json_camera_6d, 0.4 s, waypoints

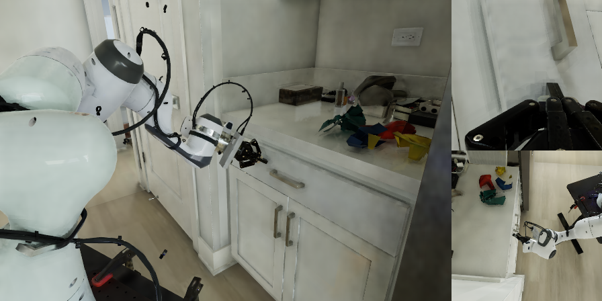R 151 40 1076, 89 39 25, -45 84 28, 0. Camera 316, -3 -93 -38
{"arm": {"position": [0.151, 0.040, 1.076], "rotation": [0.095, 0.363, -0.927, -0.455, 0.844, 0.284], "gripper": 0.000}}

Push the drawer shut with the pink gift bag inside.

{"arm": {"position": [0.154, 0.046, 1.082], "rotation": [0.081, 0.374, -0.924, -0.472, 0.831, 0.295], "gripper": 0.000}}
